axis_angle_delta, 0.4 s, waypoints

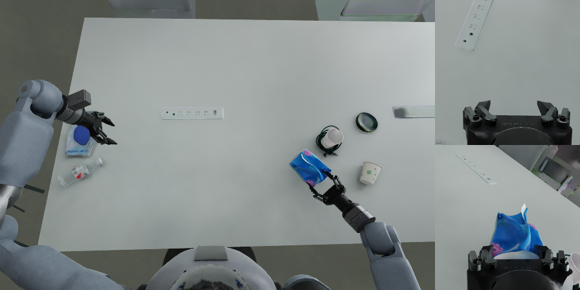R 358 -411 133, 77 37 -52, 60 -68 41, 69. L 515 366 188, 0 -34 -94, -96 -27 9, 81. Camera 146 -2 1090, 34 -3 -94, -1 -100 3

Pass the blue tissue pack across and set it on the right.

right position: -3.6 -8.5 -5.2; rotation: 0.30 -0.17 -0.94 16.3; gripper: 6.2
left position: -2.6 8.7 -2.0; rotation: 0.84 0.48 0.26 17.8
